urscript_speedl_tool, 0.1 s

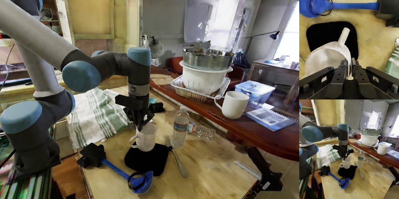R -28 371 477, 0 100 0, -90 0 44, 7. Camera 495, 2 46 89, 100 -5 0

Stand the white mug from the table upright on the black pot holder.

speedl(in_tool([0.000, -0.004, 0.056, 0.00, 0.00, 0.00]), a=5)
rq_move(255)
